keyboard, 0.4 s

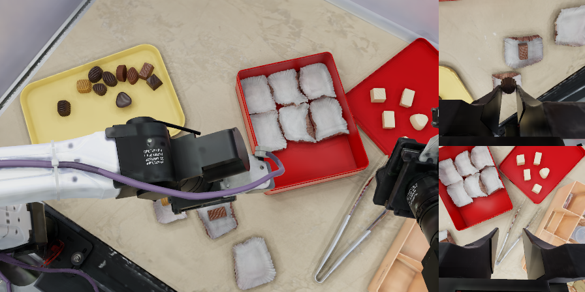R 262 555 109, 13 71 69, 98 0 -18, 40. L -46 651 97, 28 96 2, 18 -3 -98, 25. Camera 751, 0 96 27, 100 0 0

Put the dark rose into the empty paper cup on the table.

R> a3 r3 s2 L> d28 s36 q1 x6
